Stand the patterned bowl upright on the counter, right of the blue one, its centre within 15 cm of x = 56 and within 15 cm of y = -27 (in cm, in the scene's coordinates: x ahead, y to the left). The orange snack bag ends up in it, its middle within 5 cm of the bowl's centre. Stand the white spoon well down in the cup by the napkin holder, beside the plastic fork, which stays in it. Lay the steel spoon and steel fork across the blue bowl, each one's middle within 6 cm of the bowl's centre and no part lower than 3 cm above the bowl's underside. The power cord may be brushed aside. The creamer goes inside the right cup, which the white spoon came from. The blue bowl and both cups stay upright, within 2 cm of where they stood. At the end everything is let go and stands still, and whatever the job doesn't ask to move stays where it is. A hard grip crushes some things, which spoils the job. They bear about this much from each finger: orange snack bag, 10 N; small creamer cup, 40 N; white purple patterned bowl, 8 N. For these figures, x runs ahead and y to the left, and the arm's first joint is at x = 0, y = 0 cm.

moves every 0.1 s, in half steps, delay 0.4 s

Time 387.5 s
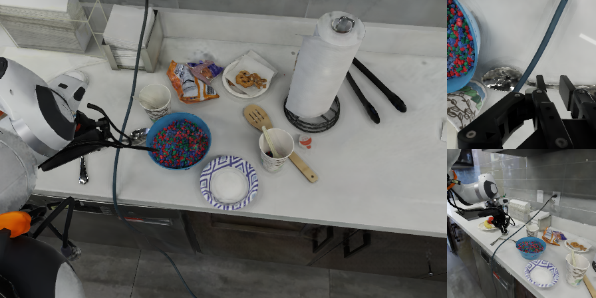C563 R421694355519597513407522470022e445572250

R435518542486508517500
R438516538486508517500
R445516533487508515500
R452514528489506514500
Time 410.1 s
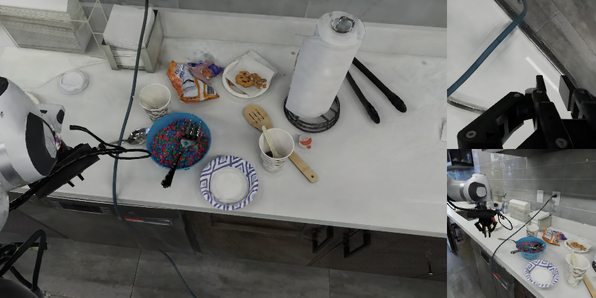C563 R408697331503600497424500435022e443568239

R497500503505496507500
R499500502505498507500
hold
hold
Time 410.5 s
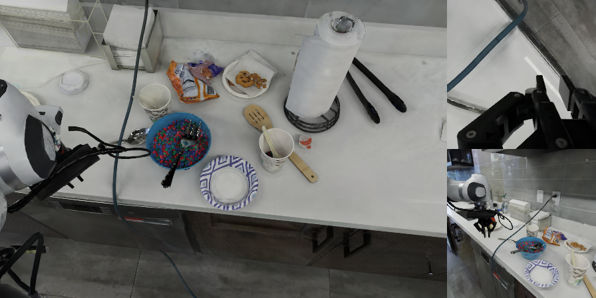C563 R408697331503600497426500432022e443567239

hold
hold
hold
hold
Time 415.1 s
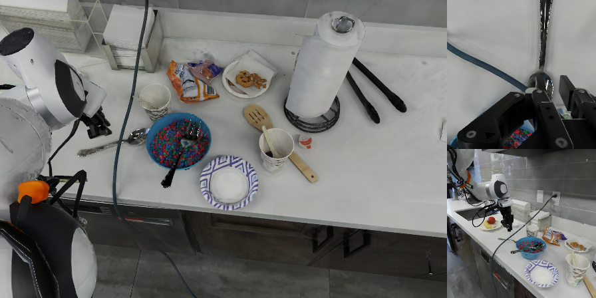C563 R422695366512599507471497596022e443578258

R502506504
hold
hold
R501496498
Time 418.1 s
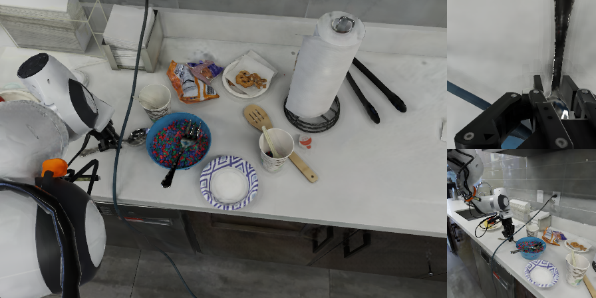C563 R424715366518598502473503596027e441586268

R495510506
R497508503
R499504502
hold
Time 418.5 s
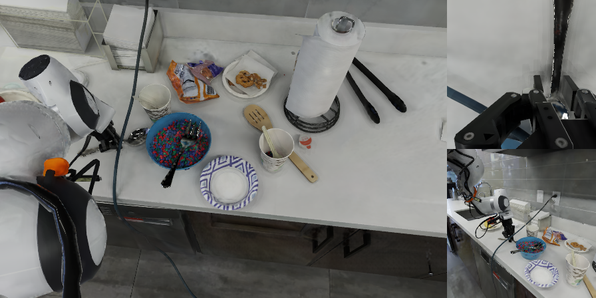C563 R424716367518598503473502596027e441587268

hold
hold
R500498500500500500472
R500498500500500500472
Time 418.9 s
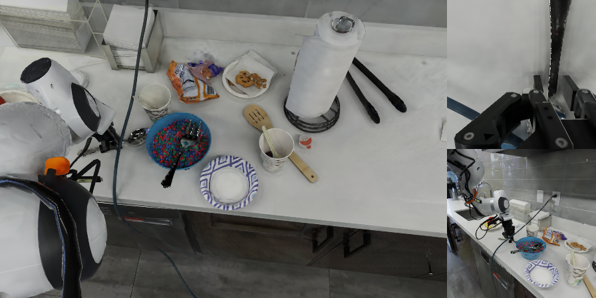C563 R423717367517598505473500596027e441587269

R500498500500500500476
R501498498500500500486
R501498498500500500491
R501498498500500500491
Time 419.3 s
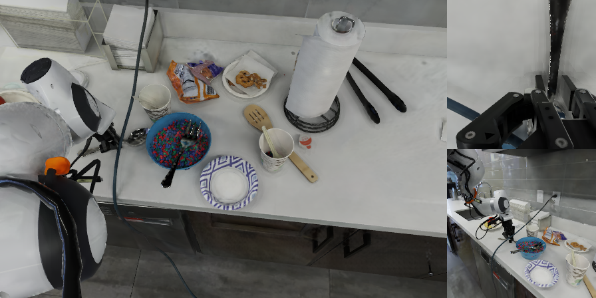C563 R423717367517598505473500596019e441587269

R501498498500500500491
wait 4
R483490499
R464482499
R442472499
R426462499
R413446499
R409434495
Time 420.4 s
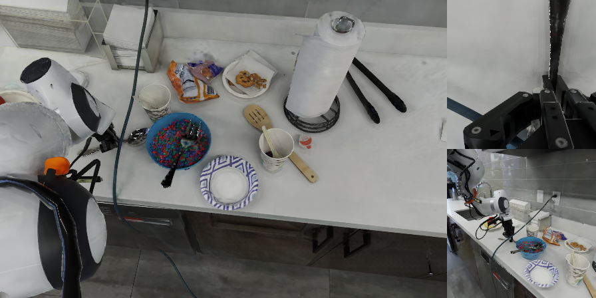C563 R423717367517598505473500596009e441587269

R430400484494502501491
R455370473494504501491
R493350455492496501491
R520342441490486502491
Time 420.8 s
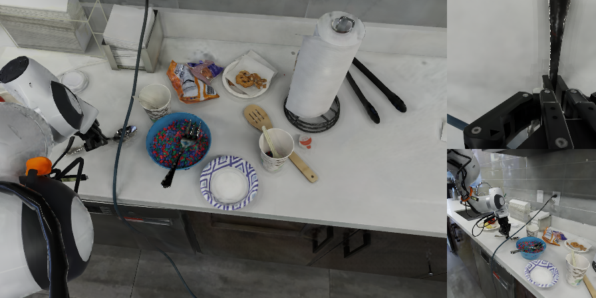C563 R412713367517598507472498596009e438586267

R545348426489474504491
R564360415488468506491
R577392418487462507491
R582420425487458507491
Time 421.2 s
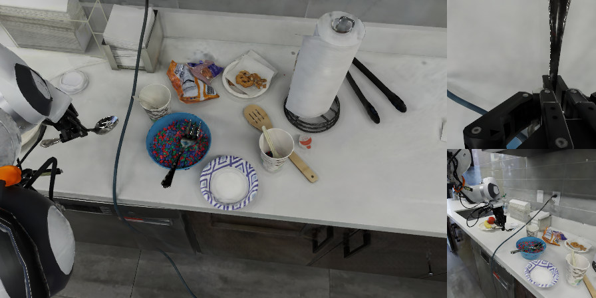C563 R406696366517598508472498596009e437580260

R565452439489462507491
R565472449488458508491
R565480458488450508491
R575486465487446510491
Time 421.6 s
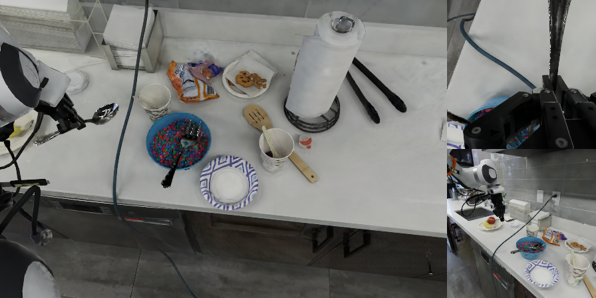C563 R415676358515599508459499591009e441571246

R585490471488444511491
R565492481492456509491
R562498484494454511491
R560504490494450511491
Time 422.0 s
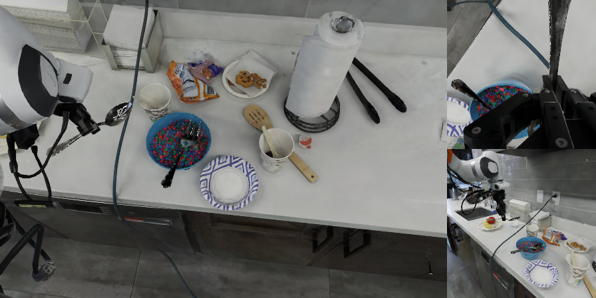C563 R426671352512599506442502581009e444567238

R568516496493448512491
R577526504496450512491
R563526508497460510491
R552542519497466510491
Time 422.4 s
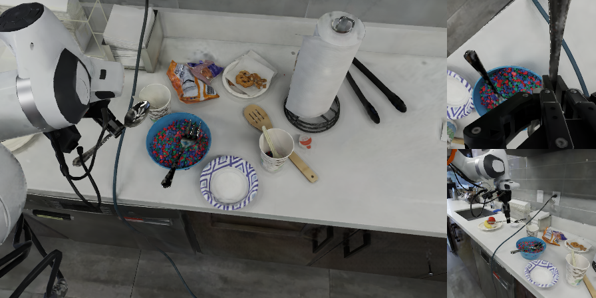C563 R439671350508600503425504566009e446566235

R541558529497468510491
R542570537497470510491
R532560537498476509491
R528564538496478507491
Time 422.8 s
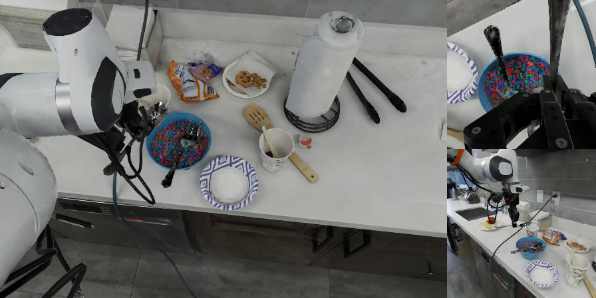C563 R451674349505600501413504549009e449566235

R523564542498480509491
R519562544499480507491
R514550540499484507491
R506544533499488507491
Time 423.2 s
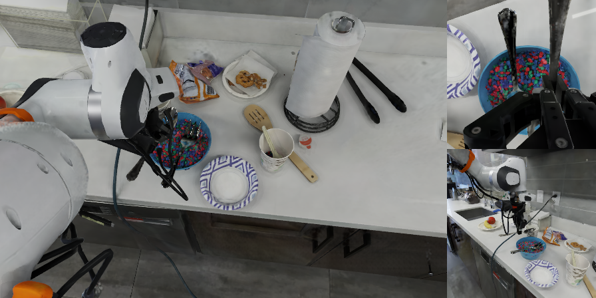C563 R458684350503600500408503539009e451568241

R500538528501492506491
R498534524501494506491
R497530523501494506491
R498526522501494506491
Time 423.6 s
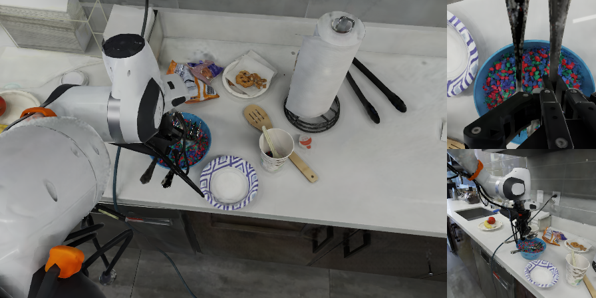C563 R461692352502600499406503533009e452571247

R499516520502494504491
R499516520502494504491
R499516517502494504491
R499518517502494504491
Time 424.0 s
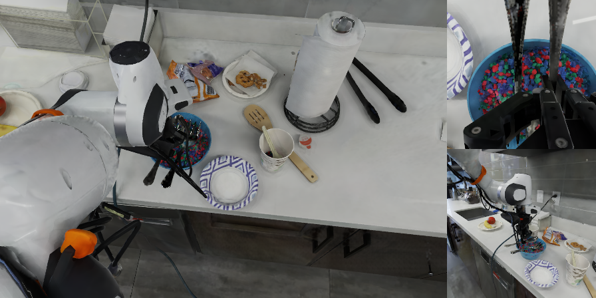C563 R462698353502600499405502532009e453573251

R500522516502494504491
R499516514499494504491
R500512513499494504491
R500506513500494503491
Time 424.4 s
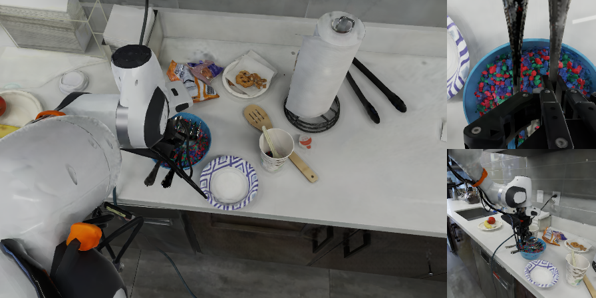C563 R462700354502600499405502532009e453574252

R500502516502494504491
R500500516502494504491
R500500516502494504491
R499502514
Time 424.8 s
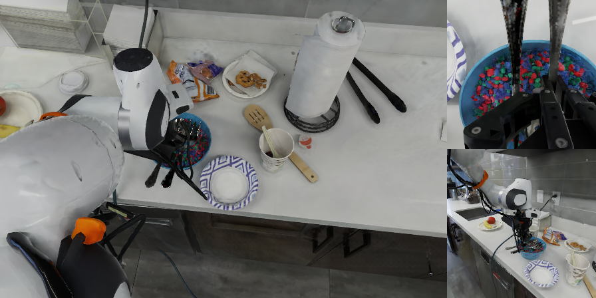C563 R461702354501600499405502532009e454575253

R498502512
R497502510
R498502506
R496500502
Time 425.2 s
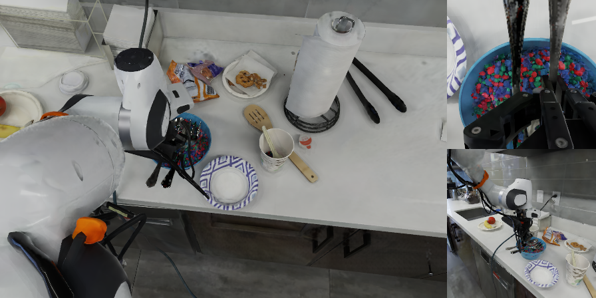C563 R462702354501600499405501530009e454575253

hold
R496498499
hold
hold
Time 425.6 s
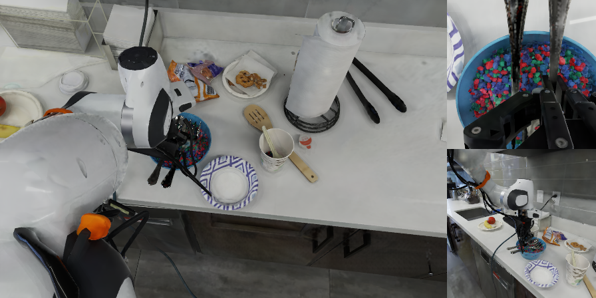C563 R462703356500600500404500529009e454575254

hold
hold
hold
R500498497498502499540
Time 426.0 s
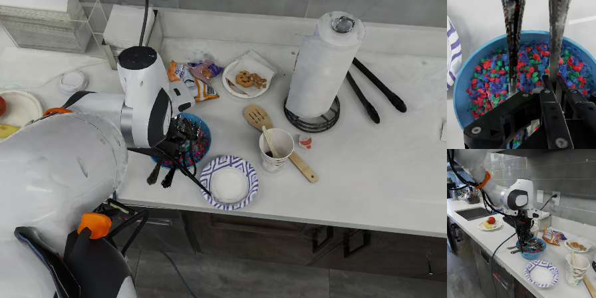C563 R461703356499600500404500529009e454575255

R500496497498502499540
R501462498498502499540
R503430500498502499540
R518402520499490494540
R535386536499480492540
R556390561500466484539
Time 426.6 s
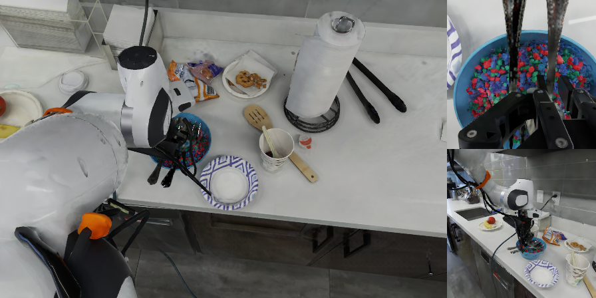C563 R462702356499600500404500529025e454575254

R575402582499458479529
R574428586498458477520
R564452589496460479510
R556470587495462481500
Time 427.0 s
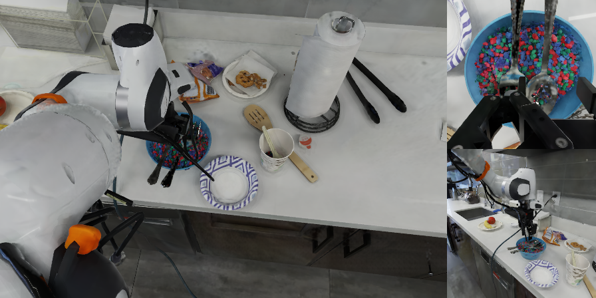C563 R464690361501600502403501525063e454574252

R541488593496460479500
R530496599495458478500
R520502586495464481500
R502516589496464479500
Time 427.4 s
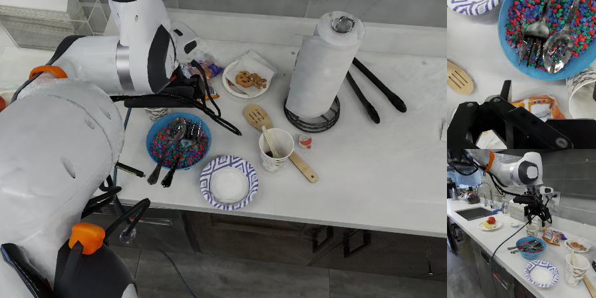C563 R472676373510599506401509506088e455576255

R491526590496462479500
R484528583496464479500
R476538583498466480500
R471544583498466480500
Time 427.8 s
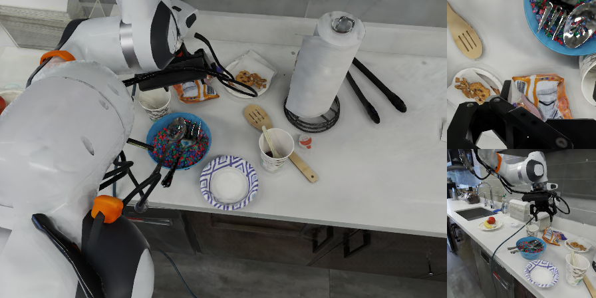C563 R476674385517598509402518488088e456582263

R469546583500466482500
R474538569501472483500
R477536566501476486500
R481530562501478486500
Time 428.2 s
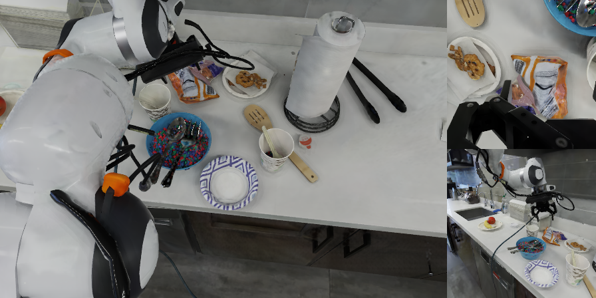C563 R473677396522597512407525472088e455589270

R482526557503480487500
R484524551503482487500
R487522544502484488500
R488518540503486490500
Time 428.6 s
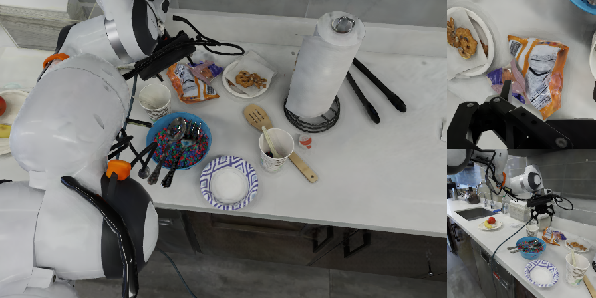C563 R468683404526595515413530460088e453596277

R492516535503486490500
R492514532503488490500
R490514531503488490500
R490514531503488490500
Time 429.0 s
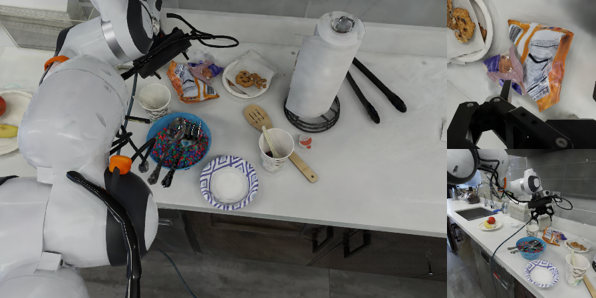C563 R466686409528595517417532455088e452601280

R493512528502490491500
R494510523502492491500
R498508519502492491500
R500506516502494491500
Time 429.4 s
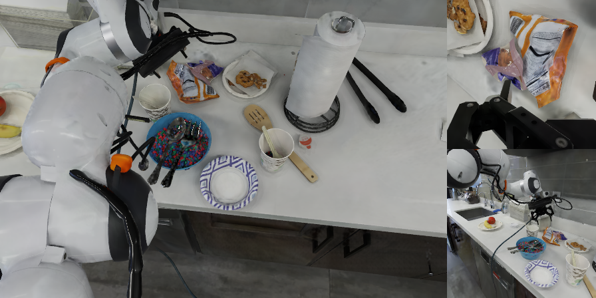C563 R465687412529594518419534452088e451604282

R500504513501494493500
R500504513501494493500
R500504510501494493500
R499504507501496496500
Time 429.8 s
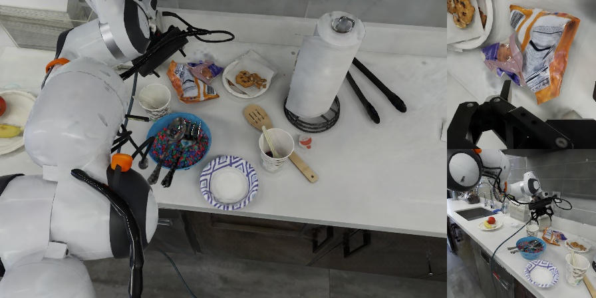C563 R464688413529594519420534451088e451606283

R502502504
R503500503
R504498501
hold
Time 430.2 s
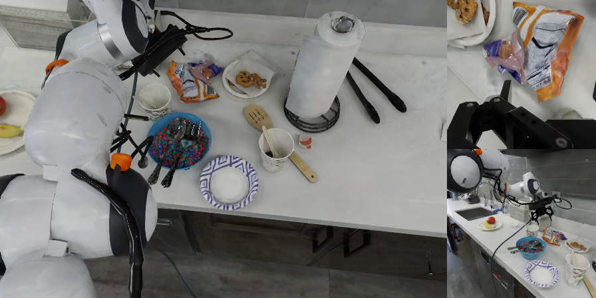C563 R463689415531593520422536449088e450607283

hold
hold
hold
R501526506508502506500
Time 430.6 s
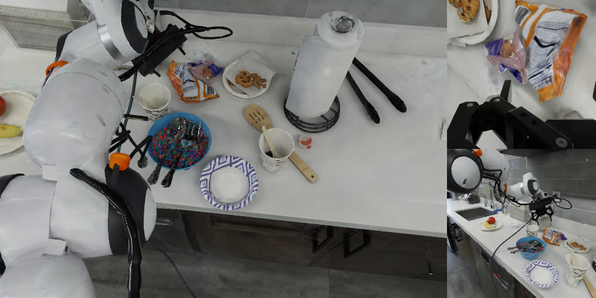C563 R464689415531593520423537449088e450607283

R503552513517504511500
R504576514514504511500
R506582508508506509500
R503564503503508505500
R500550503502508504500
R501536506502508504500
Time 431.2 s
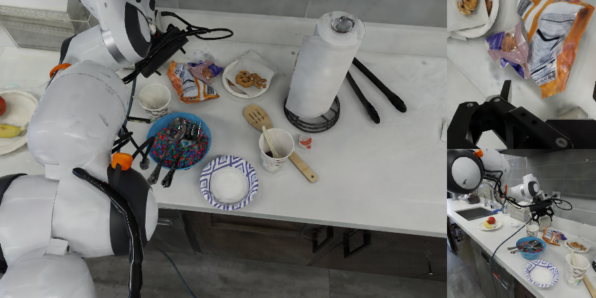C563 R464692418529592525423539450088e450608284

R502528510503508503500
R502522510503506503500
R502520510503506503500
R504520508503506503500
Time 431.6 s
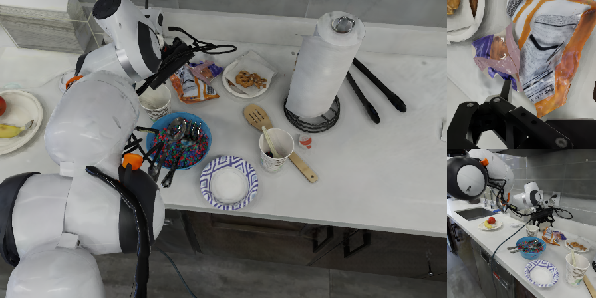C563 R465702418528592526422538450088e452612286

R505518509503506503500
R506520508502506501500
R508520509502506501500
R505518509502506501500
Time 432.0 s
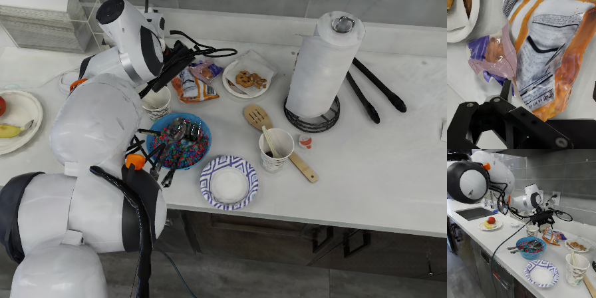C563 R465705419527592527422538450088e452614287

R504512508502506501500
R503508505500506503500
R502504504500506503500
R502502501500506503500
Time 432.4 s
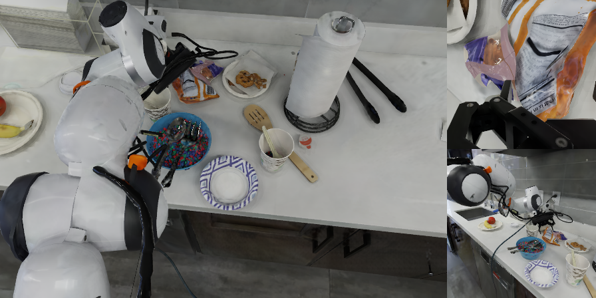C563 R466708420528592527422538450088e452616287

R501502498500506503500
R501502498500506503500
R501502498500506503500
hold
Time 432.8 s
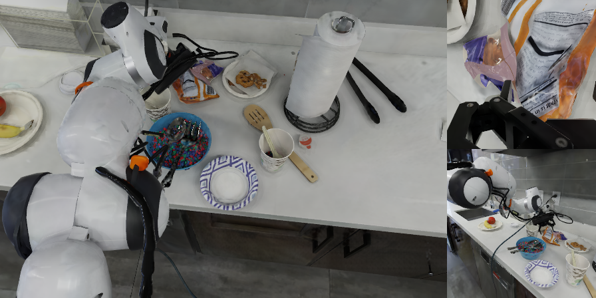C563 R466709421528592527422538451088e452618288

hold
R497502497
R497500497
R497500497499500502479
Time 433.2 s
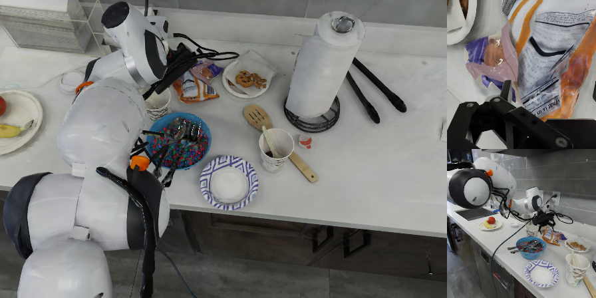C563 R467709421528592527421538452088e452618288

R497500497499500502479
R497500497499500502482
R498500496499500502493
R498502496
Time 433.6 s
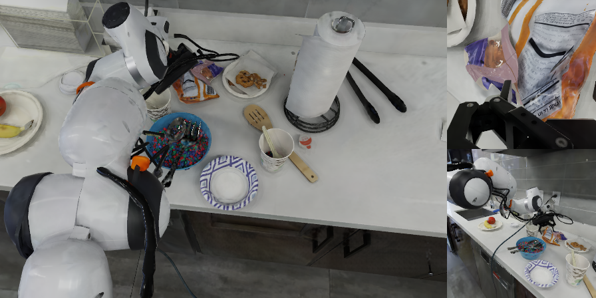C563 R467709421528592527420538453087e452618288

R498502496
R498502496
R498502496
hold
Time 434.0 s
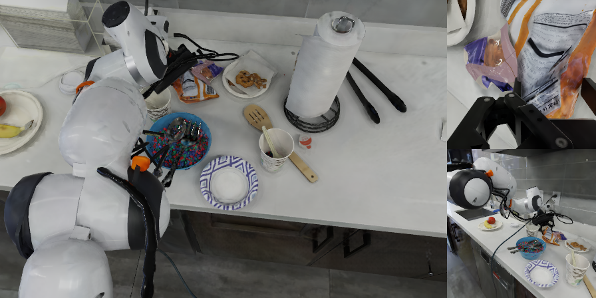C563 R467709421527592527420537453067e452618288

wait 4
R500494497
R500486497
R504470495
R508456491
R512438489
R515426484
R518420478
R517420475
R513440477
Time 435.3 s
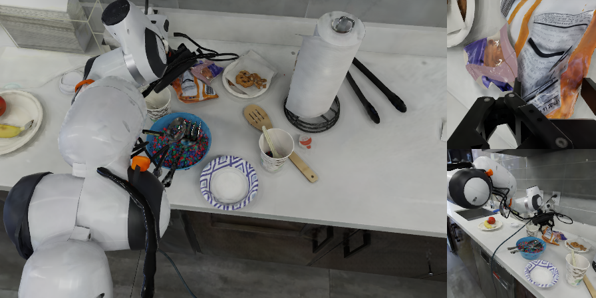C563 R467707421527593526419536454067e452617288

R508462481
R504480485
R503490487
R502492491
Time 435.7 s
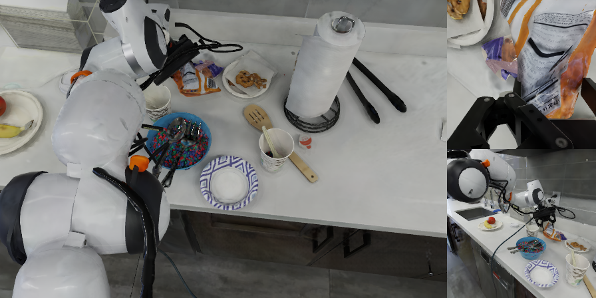C563 R469698420527593527419537454067e453612286

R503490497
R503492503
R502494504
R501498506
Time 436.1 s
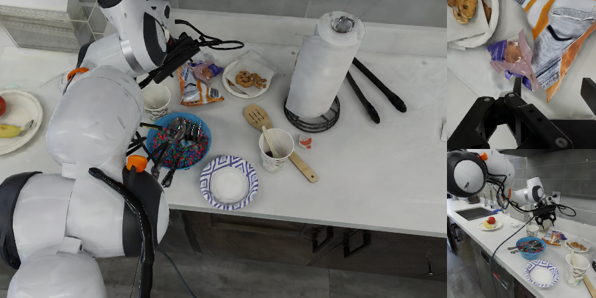C563 R469695418527593526419536453067e454609284

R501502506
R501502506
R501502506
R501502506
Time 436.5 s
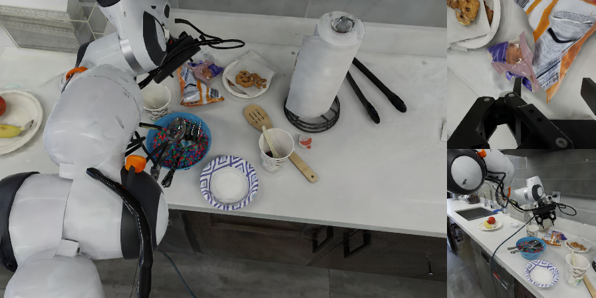C563 R469694417527593526420536453067e454607283

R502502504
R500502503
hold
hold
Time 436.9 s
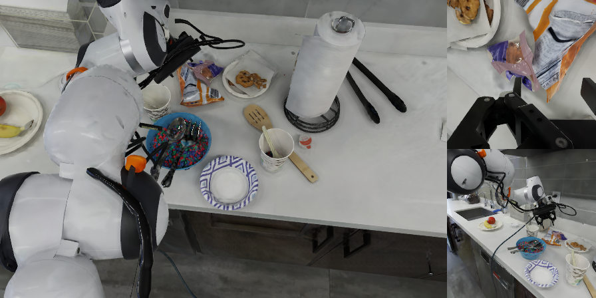C563 R469694417527593526420536453067e454607283

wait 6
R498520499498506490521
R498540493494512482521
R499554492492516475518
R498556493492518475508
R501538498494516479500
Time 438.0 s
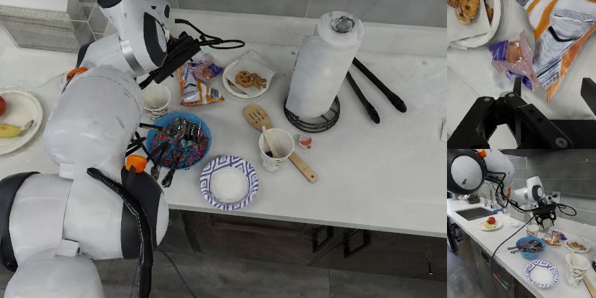C563 R469694417527593526420537453068e453608284

R511526506497512485500
R520516511499510489500
R525512510499510492500
R519506508499508492500
